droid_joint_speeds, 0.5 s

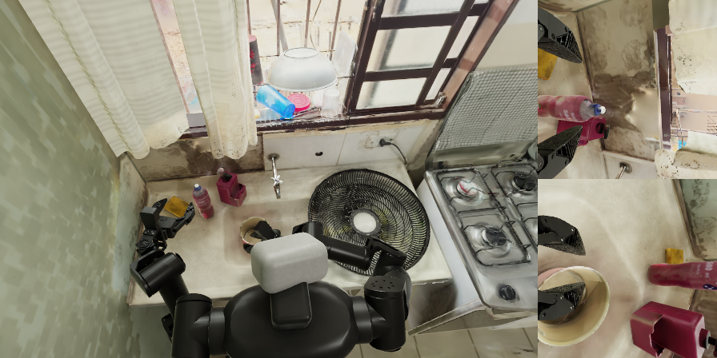R joints -40 -31 66 -120 -65 48 -31, 390 114 30, 47 60 -64, 79 -61 0, 41. L joints -4 8 30 -147 -14 73 -57, 482 350 241, 93 -23 -28, -24 -97 1, 92. Camera -116 37 1213, 56 -2 -83, -7 -100 -2

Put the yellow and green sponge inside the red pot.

[-0.42, -0.51, -0.02, -0.02, -0.56, -0.01, -0.04, 0.54, 0.00, 0.00, 0.00, 0.00, 0.00, 0.00, 0.00, 0.00]
